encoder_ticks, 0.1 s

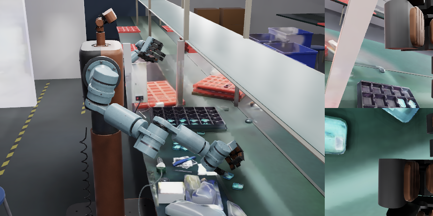R joints 161 -49 -25 39 -151 -61 16, 538 -385 35, 39 -34 -85, -77 -63 -11, 59, tips -73 -68 112, -85 -135 118, -65 -152 116, -14 -82 62, 5 -93 54. L joints -86 -27 -134 76 -157 -109 -64, 344 493 348, 78 0 -63, 34 -84 42, 59, tips -74 72 109, -83 142 115, -60 153 113, -12 83 61, 8 92 53. Camera 40 -1768 853, 13 93 -34, 99 -14 0
3878,1490,1760,2490,330,1349,2235,59,-73,-68,112,-85,-135,118,-65,-152,116,-14,-82,62,5,-93,54,1066,1737,520,2917,258,811,1317,59,-74,72,109,-83,142,115,-60,153,113,-12,83,61,8,92,53

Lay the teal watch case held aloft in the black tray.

3931,1538,1761,2583,312,1392,2247,61,-73,-68,112,-85,-135,118,-64,-152,116,-14,-81,62,5,-92,54,1066,1737,520,2917,258,811,1317,60,-74,73,109,-83,141,115,-60,152,113,-12,83,61,8,92,53
